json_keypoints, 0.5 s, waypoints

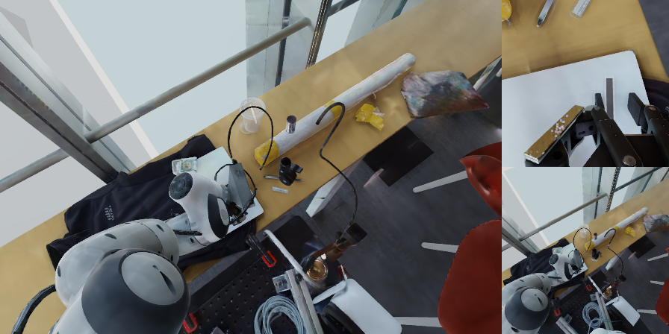R 473 -153 35, -14 -39 -91, -96 28 2, 35. Camera 231 -21 967, 34 -24 -91, -57 -82 0
{"arm": {"points": [489.4, -105.7, 144.3, 498.9, -160.8, 34.6, 446.3, -145.3, 36.0]}}

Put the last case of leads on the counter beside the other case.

{"arm": {"points": [489.9, -107.6, 138.9, 501.4, -164.2, 30.3, 449.1, -149.0, 30.5]}}
